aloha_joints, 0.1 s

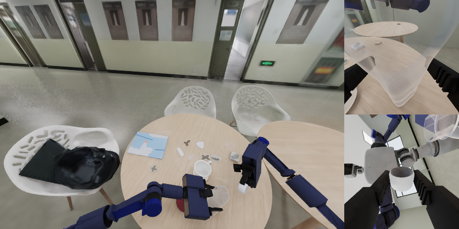R joints -56 55 64 -88 135 115 27, 301 -251 274, -71 70 4, -28 -23 -93, 32. L joints 50 95 -21 -88 -55 37 30, 308 -194 121, -1 -94 -34, -100 1 0, 73. Base. Camera 127 -1 725, 79 0 -61, 0 -100 0
[0.865, 1.657, -0.361, -1.538, -0.958, 0.639, 0.525, 0.89, -0.971, 0.966, 1.109, -1.534, 2.356, 2.006, 0.478, 0.39, 0.000, 0.000, 0.000]

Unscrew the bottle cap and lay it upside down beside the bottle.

[0.882, 1.658, -0.361, -1.539, -0.939, 0.631, 0.520, 0.39, -1.006, 0.927, 1.134, -1.562, 2.361, 1.991, 0.374, 0.00, 0.000, 0.000, 0.001]
